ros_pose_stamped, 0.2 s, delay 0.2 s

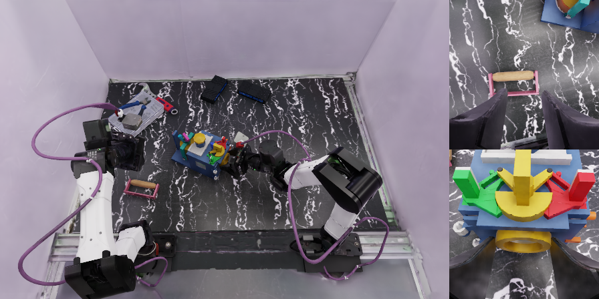R 283 32 89, 41 88 -25, 91 -42 -1, 60. L 228 315 205, 62 -17 -77, -26 -97 0, 36. Camera -178 29 962, 50 1 -87, -1 -100 -1
right_pose: {position: {x: 0.2827, y: 0.0319, z: 0.0885}, orientation: {x: -0.669, y: -0.424, z: -0.513, w: 0.331}}
right_gripper: {position: 0.0599}
left_pose: {position: {x: 0.2284, y: 0.3150, z: 0.2051}, orientation: {x: 0.932, y: -0.122, z: 0.337, w: 0.046}}
left_gripper: {position: 0.0365}

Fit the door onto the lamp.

right_pose: {position: {x: 0.2833, y: 0.0333, z: 0.0908}, orientation: {x: -0.667, y: -0.421, z: -0.518, w: 0.331}}
right_gripper: {position: 0.0862}
left_pose: {position: {x: 0.2283, y: 0.3150, z: 0.2049}, orientation: {x: 0.932, y: -0.123, z: 0.337, w: 0.046}}
left_gripper: {position: 0.0363}
